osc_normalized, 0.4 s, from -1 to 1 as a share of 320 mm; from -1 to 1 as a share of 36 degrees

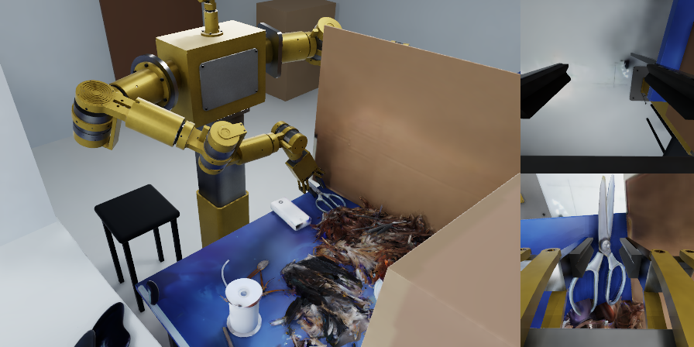R 248 222 31, 2 53 -85, 15 84 53, 37. L 349 489 143, 0 2 -100, 1 -100 -2, 91. Camera 1036 -784 966, -61 55 -56, 67 74 0

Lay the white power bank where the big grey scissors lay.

[-0.006, -0.064, 0.138, 0.002, -0.005, -0.002, -0.69, 0.000, 0.000, 0.000, 0.000, 0.000, 0.000, -1.00]
